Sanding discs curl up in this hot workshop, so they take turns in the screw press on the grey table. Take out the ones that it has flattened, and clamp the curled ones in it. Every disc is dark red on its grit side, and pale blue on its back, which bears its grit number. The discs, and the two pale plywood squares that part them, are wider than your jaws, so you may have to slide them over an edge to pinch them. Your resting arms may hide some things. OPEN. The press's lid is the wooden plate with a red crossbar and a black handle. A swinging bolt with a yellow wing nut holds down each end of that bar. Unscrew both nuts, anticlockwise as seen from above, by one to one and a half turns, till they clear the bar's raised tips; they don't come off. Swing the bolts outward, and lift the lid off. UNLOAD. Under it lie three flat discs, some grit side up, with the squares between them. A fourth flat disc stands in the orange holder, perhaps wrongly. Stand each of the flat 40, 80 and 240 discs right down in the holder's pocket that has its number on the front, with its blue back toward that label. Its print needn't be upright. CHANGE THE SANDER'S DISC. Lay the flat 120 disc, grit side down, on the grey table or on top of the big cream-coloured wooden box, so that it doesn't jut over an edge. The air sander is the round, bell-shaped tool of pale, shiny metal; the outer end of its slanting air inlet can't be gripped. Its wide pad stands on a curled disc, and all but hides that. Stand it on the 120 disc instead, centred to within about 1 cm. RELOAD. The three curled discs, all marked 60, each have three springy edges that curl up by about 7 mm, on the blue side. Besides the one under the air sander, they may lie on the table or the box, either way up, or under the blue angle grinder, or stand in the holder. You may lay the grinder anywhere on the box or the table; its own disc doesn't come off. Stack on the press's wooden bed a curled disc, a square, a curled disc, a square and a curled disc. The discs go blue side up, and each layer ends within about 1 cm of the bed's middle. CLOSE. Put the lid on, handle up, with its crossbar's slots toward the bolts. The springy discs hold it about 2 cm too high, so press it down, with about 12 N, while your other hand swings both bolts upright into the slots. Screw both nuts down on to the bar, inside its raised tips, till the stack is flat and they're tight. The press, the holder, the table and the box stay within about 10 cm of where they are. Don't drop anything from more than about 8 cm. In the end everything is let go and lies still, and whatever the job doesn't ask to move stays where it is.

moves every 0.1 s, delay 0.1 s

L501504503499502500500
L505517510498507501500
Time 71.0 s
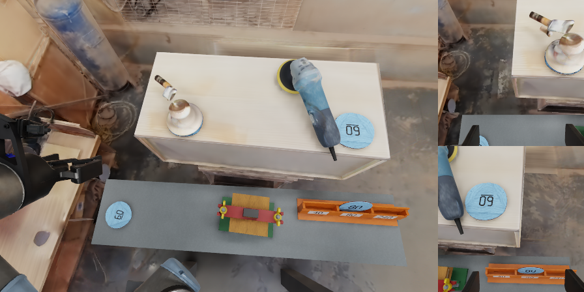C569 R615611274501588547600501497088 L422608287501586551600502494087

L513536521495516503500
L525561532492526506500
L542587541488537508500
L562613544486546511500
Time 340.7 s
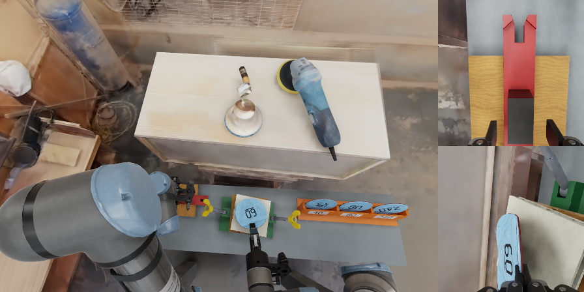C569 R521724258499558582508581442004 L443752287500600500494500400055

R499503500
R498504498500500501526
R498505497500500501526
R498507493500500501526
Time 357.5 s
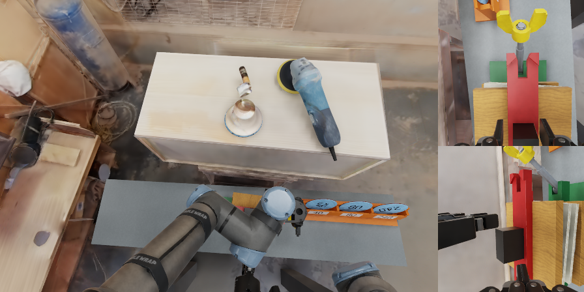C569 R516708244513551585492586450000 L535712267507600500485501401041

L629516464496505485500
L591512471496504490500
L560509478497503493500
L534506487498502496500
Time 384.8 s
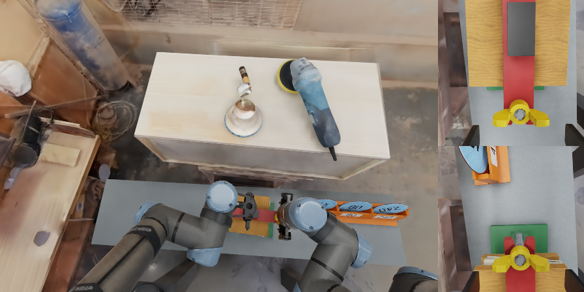C569 R545713264501600503486503401088 L494714271500600499487499401087

hold
hold
hold
hold
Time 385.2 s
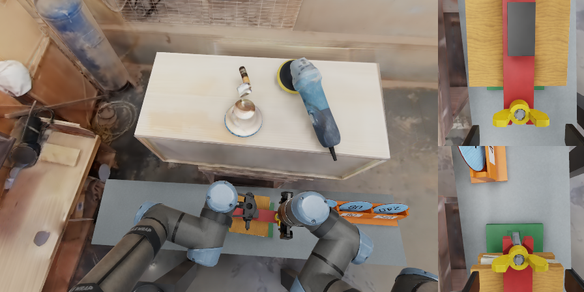C569 R545713264499600499488499401088 L494714271500600499487499401087

hold
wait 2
R500506500 L500506500
R500512500 L499512500
R500518500 L499518500
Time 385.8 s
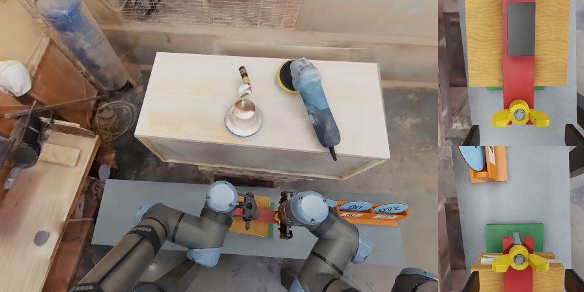C569 R545714264500600500488499401088 L494714271500600499487499401087

R501519499 L499519500
R501521499 L499521500
R501522499 L500522500
R501522499 L500522500
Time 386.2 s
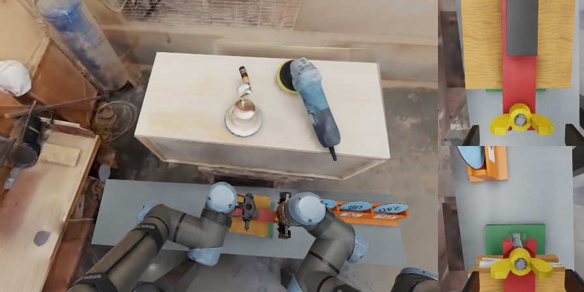C569 R545718264500600500487500401088 L494719270500600499487499401087

R501517500 L500517500
R501512500 L500511500
R501507500500500500460 L500506500500500500460
R501503499500500500460 L500503500500500500460
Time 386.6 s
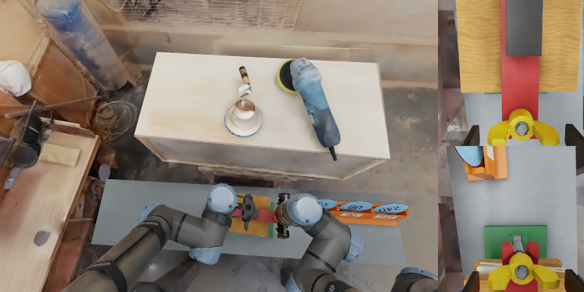C569 R545722264500600500487500401088 L494723271500600499487499401087

R501502499500500500460 L500501500500500500460
R501501499
R501500499500500500460 L500500500500500500460
R501500500500500500460 L500499498500500500460
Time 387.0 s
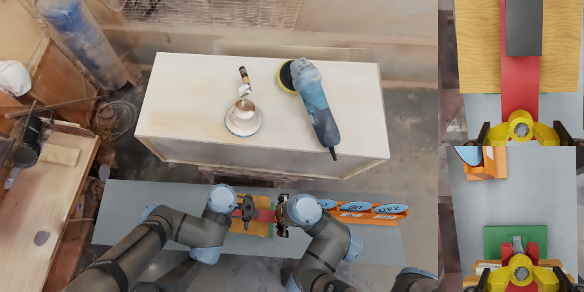C569 R545723264500600500487500401067 L494723270500600499487499401067

R502497497500523500460 L500497498500523500460
R502498497500546500460 L500498498500546500460
R502498497500567500490 L500498498500568499490
R500499498500582500490 L500499499500582499490
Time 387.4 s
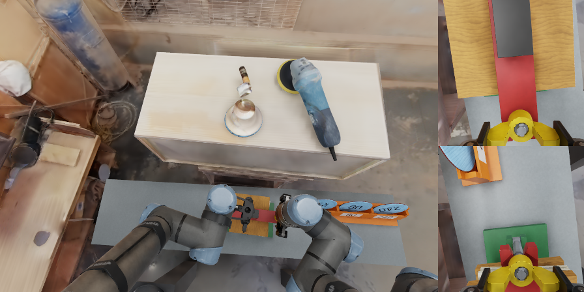C569 R545722264500600500472500404067 L493723270500600499472499404067

R500499499500589500490 L500499500500589499490
R500500500500593500490 L500500501500593499490
R500500500500596500490 L500500501500596499490
R500500500500598500490 L500500502501599499490
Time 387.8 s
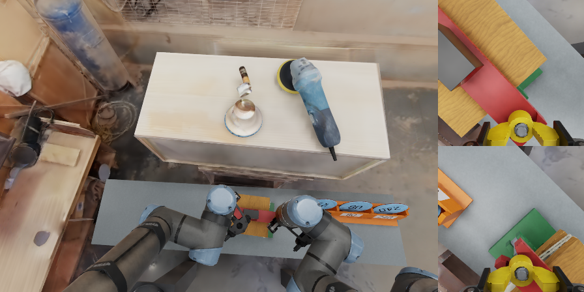C569 R546722263500600500418500442067 L493723269500600499418499442067

R499500500500601500490 L501500502501602499490
R499500500500604500490 L501500502501604499490
R499500500500606501490 L501500501500607499490
R499500500500609501490 L501500501500610499490
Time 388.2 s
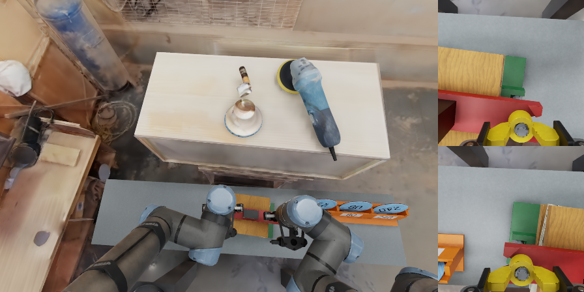C569 R546723263500600500400500509067 L493724270499600499400500509067

R499500501500612501490 L501500501500613499490
R499500501500614501490 L502500501500615499490
R499500501500617501490 L502500501500618499490
R499500501500620501490 L502500501500621499490
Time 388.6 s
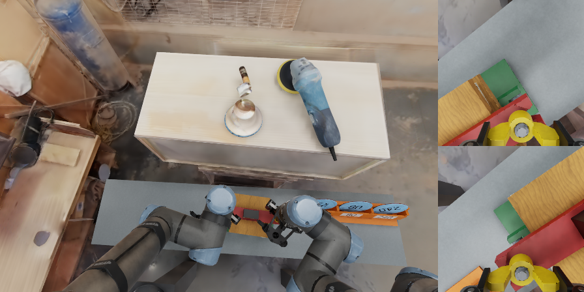C569 R546723263500600500437500578067 L493724270499600499437500577067

R498500501500622501490 L502500501500623499490
R498500501500625501490 L502501500500626499490
R498500501500627500490 L502501500500629499490
R499500501500630500490 L502501500500632499490
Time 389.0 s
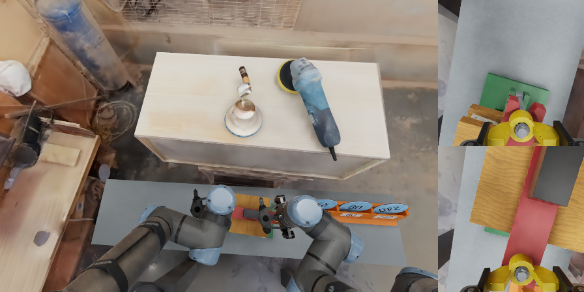C569 R546723263500600500494500600067 L493724270500600500493500600067

R499501501500633500490 L502501500500634500490
R499500501500635500490 L501501500500637500490
R499501502501638500490 L501501500500640500490
R499501502501640500490 L501501500500642500490
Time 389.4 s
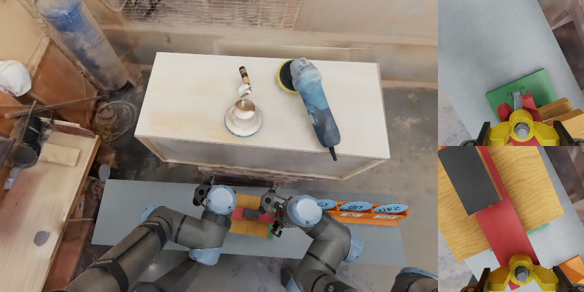C569 R546724263500600500561500580067 L493724270500600500559501580067

R499501502501643500490 L501501500500645499490
R500501502501646500490 L501501500500648499490
R500501502500649500490 L501501500500650499490
R500501501500651500490 L501501500500653499490
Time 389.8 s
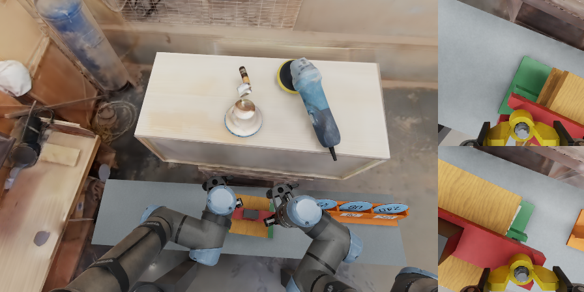C569 R545724263500600500598500521067 L493725269500600500597501522067

R500501501500654500490 L501501501500656499490
R500501501500657500490 L501500501500659499490
R500501501500659500490 L501500501500661499490
R500501501500662500490 L501500501500664499490
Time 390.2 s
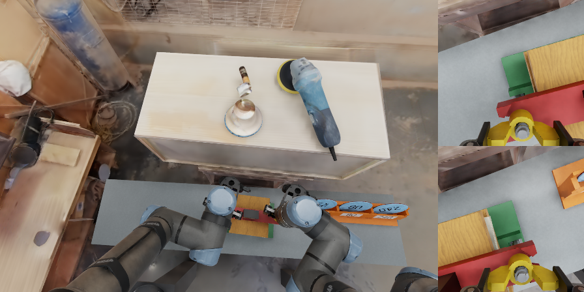C569 R545724263500600500588500453067 L493725269500600499589500454067

R500501501500665500490 L501501501500667499490
R500501501500667500490 L501501502500670499490
R500501501500647500490 L501500502500649499490
R499500500500627500490 L501500502500629499490
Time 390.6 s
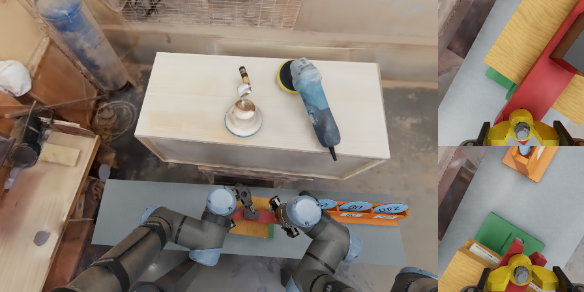C569 R546724263501600500536500407067 L493725269500600499538499407067

R499500500500606501490 L501500502500609499490
R499500500500586501490 L501500502500589499490
R499500500500566501490 L501499502501569500490
R499499500500545500490 L500499503501548500490
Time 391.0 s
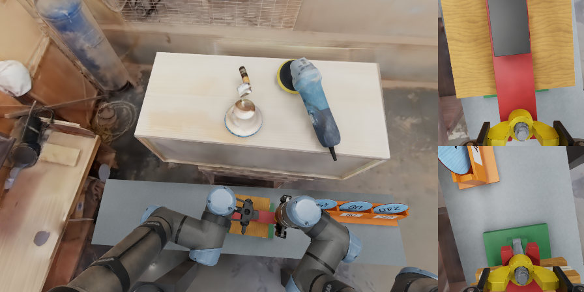C569 R546724263500600500467500406067 L493725269500600499469499405068

R499499500500526500520 L500499503501529500520
R499499500500513500520 L500498503501515500520
R499493500500506500520 L500492503501507500520
R499487500500503500520 L500486503501504500520
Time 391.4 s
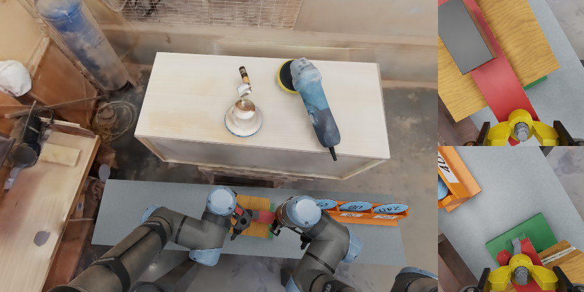C569 R546725263500600500441500419067 L493726269500600499441499419068

R499481500500501500520 L500480503501502500520
R499477500500501501505 L500477501500501500505
R499475500 L500475501
R499474500 L500474501
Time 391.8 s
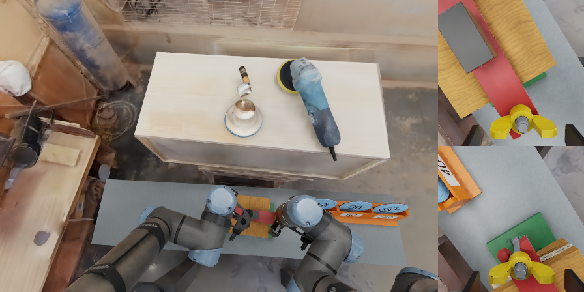C569 R546721263500600500440500420087 L493722270500600499439499421087

R499475500 L500476501
R499475501 L500476501
R499475501 L501476501
R499475501 L501475501
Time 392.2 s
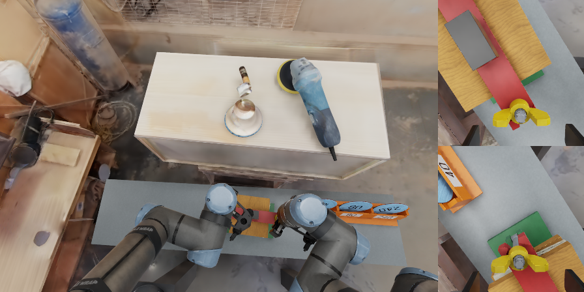C569 R546716263500600500439500420087 L493716269500600499439499421087

R499479501 L501479501
R499485500 L500485501
R499490500 L500490501
R499494500 L500494501
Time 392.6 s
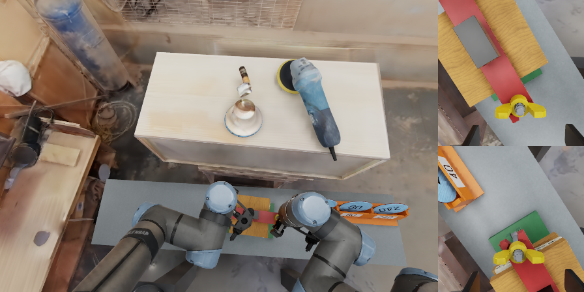C569 R546711263500600500439500420087 L493712270500600499439499421087

R499496500 L500496501
R499497501 L500497501
R499498501 L500498501
hold
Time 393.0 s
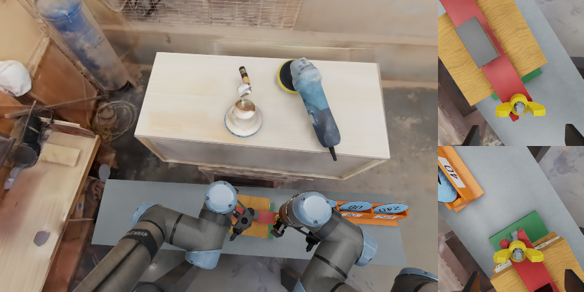C569 R546710263500600500439500421087 L493710270500600499439499421087

hold
hold
hold
hold
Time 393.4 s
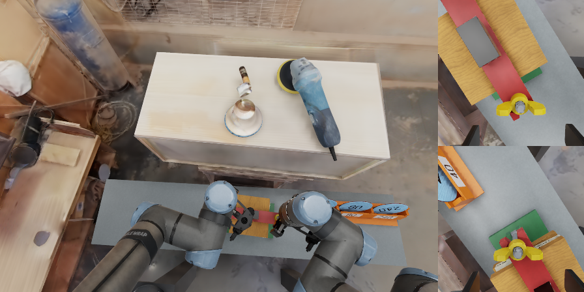C569 R545710263499600500439499421087 L493710270500600499439499421087

hold
hold
hold
hold
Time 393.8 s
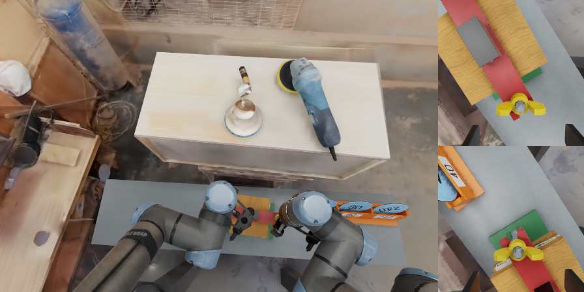C569 R545709263499600500439499421087 L493710270500600500439499421087

hold
hold
hold
hold
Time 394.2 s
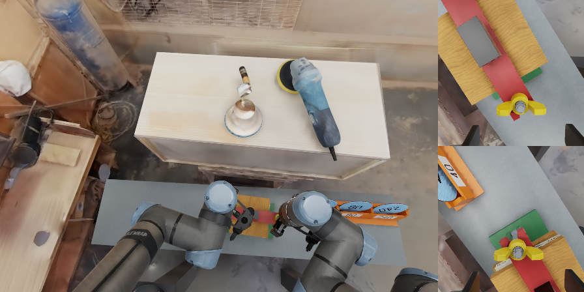C569 R545710263499600500439499421087 L493710270500600500439499421087

done
